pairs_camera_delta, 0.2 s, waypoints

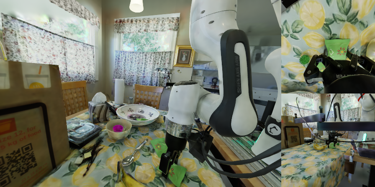R 117 300 392, -9 97 21, -68 10 -73, 83. Camera 370, 8 -97 -21

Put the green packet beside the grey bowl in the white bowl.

position x=+0 y=+1 z=+0 rotation rx=+0.2 ry=+0.1 rz=-0.6 grip=-13
